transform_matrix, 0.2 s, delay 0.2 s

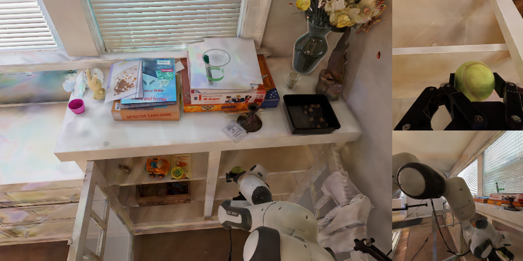R 675 -370 81, 63 -16 -76, 27 96 2, 63. Camera 229 1 1135, 56 -21 -80, -33 -94 1
matrix: -0.729 0.268 0.630 0.675 0.218 0.963 -0.158 -0.370 -0.649 0.022 -0.760 0.081; gripper: 0.063

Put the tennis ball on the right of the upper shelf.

matrix: -0.748 0.227 0.623 0.734 0.176 0.974 -0.143 -0.381 -0.639 0.002 -0.769 0.052; gripper: 0.023
